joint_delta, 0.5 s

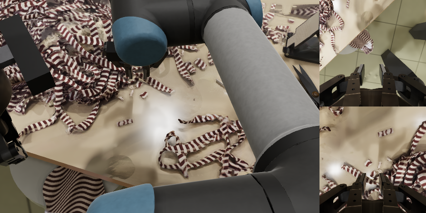R joints -155 -44 65 -111 -90 188, 639 200 79, 0 0 -100, -30 95 0, 24. L joints -203 -118 117 -90 -90 18, 324 254 301, 1 -1 -100, -67 -74 0, 28. Camera 163 -2 768, 50 16 -85, 31 -95 0

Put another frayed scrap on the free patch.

R513496507497500548501 L500500500500500500501
